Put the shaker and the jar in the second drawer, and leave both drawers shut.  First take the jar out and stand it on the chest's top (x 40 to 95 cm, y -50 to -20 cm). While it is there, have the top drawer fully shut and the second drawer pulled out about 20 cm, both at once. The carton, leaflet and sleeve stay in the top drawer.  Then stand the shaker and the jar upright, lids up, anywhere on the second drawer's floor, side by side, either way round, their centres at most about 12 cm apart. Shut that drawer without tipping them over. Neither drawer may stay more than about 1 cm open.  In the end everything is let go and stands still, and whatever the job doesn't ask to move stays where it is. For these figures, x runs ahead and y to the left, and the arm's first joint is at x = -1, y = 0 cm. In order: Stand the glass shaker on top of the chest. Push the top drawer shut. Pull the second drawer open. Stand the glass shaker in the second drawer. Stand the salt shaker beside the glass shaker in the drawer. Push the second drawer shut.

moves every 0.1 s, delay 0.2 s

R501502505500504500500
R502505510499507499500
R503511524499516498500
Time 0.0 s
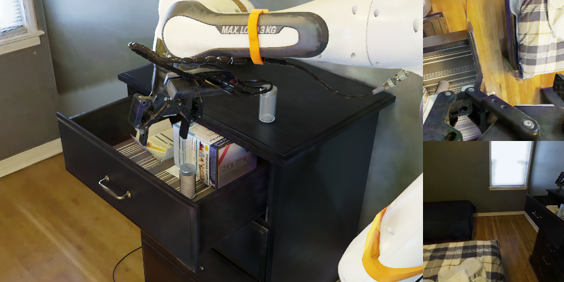C531 R475638475482598498418484445087e586575409

R505516536498524497500
R506521549498531496500
R506524556498536495500
R505524559498539495500
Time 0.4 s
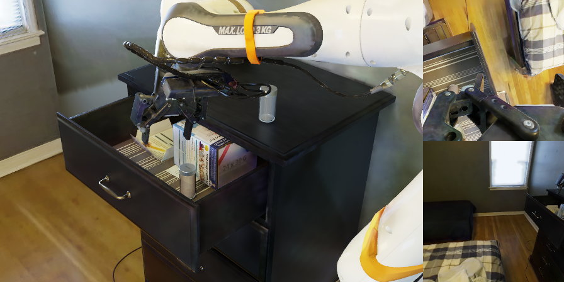C531 R476642482484599499409484463087e584575412

R504523560498540495500
R502522561498540494500
R502521561498540494500
R501521561498540494500
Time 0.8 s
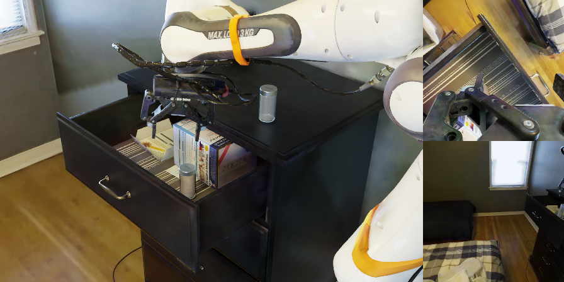C531 R480650499489599501401489501087e577574418

R500521562498540495500
R500523560498540495500
R500526559498541495500
R500532557498537495500
